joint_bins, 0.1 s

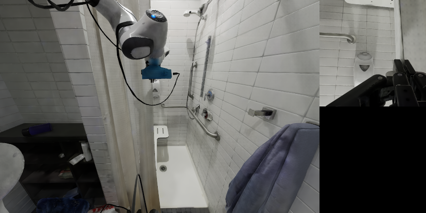R joints 23 -11 -46 -122 42 145 -72, 610 -209 888, 72 23 -66, -30 95 0, 6. Camera -20 -362 945, 93 15 -34, 16 -99 0

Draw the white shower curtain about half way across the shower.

126 136 123 135 136 120 122 2
